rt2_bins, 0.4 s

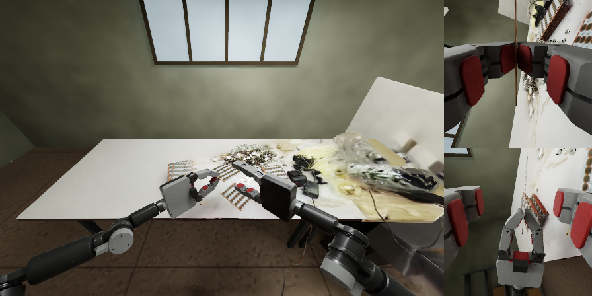R 546 -70 196, 74 62 -27, -26 -11 -96, 105. L 581 18 162, 63 -78 -6, -27 -15 -95, 11. Base. Camera 76 -1 713, 79 0 -61, 0 -100 0

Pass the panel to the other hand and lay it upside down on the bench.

0 126 126 129 128 128 128 0 128 128 128 128 128 128 230 128 128 128
